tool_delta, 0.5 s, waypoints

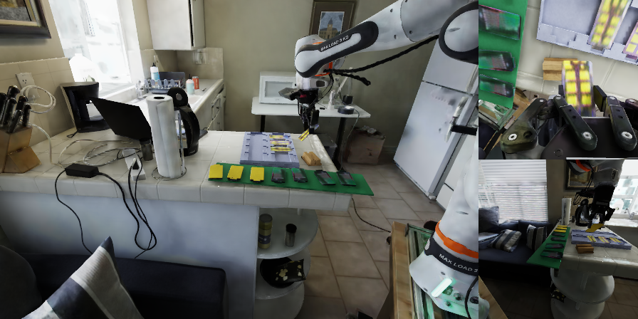R 292 330 926, 14 99 -7, -13 9 99, 48. Camera 460, 0 45 89, 100 -1 0

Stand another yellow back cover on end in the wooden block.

R495491498502446499460
